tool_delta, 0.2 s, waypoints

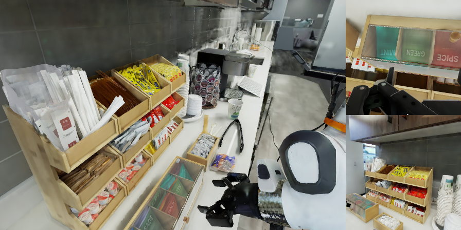R 107 452 360, -62 58 53, -56 15 -82, 89. Camera 571, 1 48 88, 100 -3 0

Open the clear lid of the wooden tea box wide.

R538530488484505502500
